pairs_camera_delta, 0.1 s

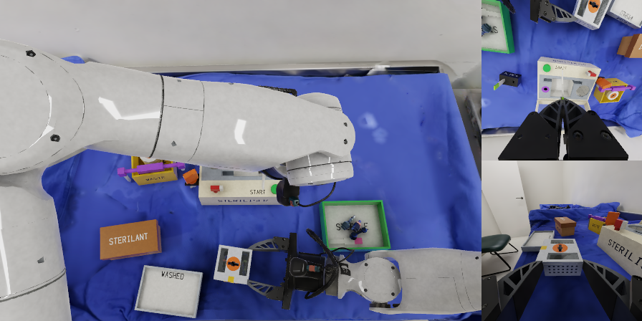R 23 223 750, -95 -4 31, 16 -92 37, 60. L 47 5 678, -17 11 98, -98 12 -18, 3. Camera 825, 0 -37 -93

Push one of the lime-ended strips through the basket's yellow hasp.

R: position x=+0 y=+0 z=+0 grip=-41 | L: position x=-13 y=+14 z=-35 rotation rx=-6.4 ry=-0.3 rz=-4.7 grip=-3
